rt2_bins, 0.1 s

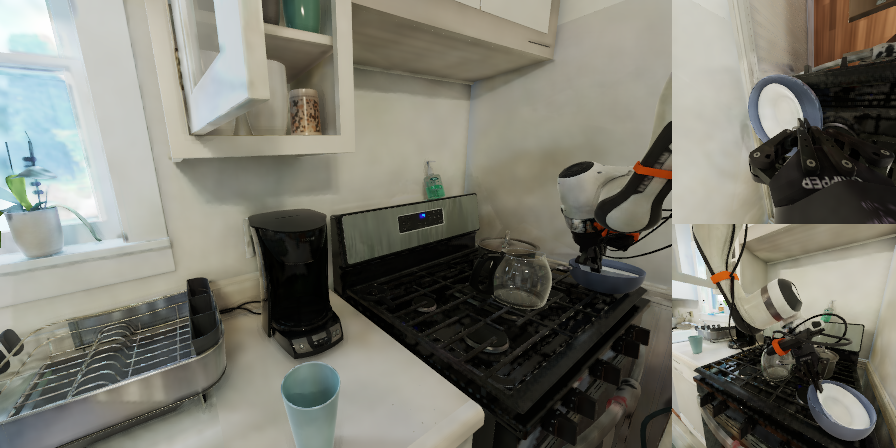R 327 -366 112, -6 -49 -87, 7 86 -50, 3. Camera 50 669 453, 85 -48 -22, -50 -87 -4

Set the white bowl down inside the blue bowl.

0 128 128 127 128 128 128 206
